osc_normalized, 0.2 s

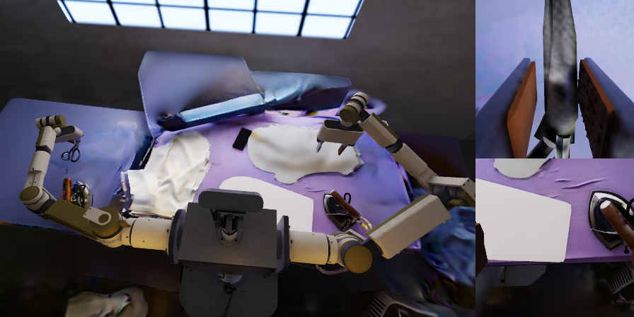R 425 -381 406, -2 1 -100, -4 -100 -1, 84. L 526 899 141, 32 13 -94, 37 -93 0, 23. Camera -168 -22 1323, 49 2 -87, 8 -100 2

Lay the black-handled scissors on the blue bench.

[0.000, 0.000, 0.000, 0.000, 0.000, 0.000, -1.00, 0.011, 0.007, -0.138, 0.000, 0.000, 0.004, 1.00]
